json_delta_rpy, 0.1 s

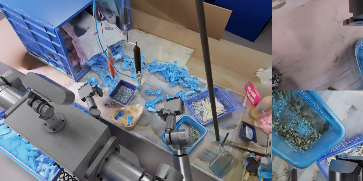R 485 -281 174, 2 -31 -95, -99 10 -6, 82, tips -59 -47 147, -84 -141 146, -59 -159 143, -6 -90 64. L 417 286 58, 39 -37 -84, 11 93 -36, 81, tips -59 67 139, -74 156 130, -53 184 130, -11 105 32. Camera -97 -384 1211, 49 31 -82, 52 -85 -1

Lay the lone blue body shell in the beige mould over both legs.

{"right": {"grip": 0.67}, "left": {"position": {"x": -5.4, "y": 0.2, "z": 0.0}, "grip": 0.65}}
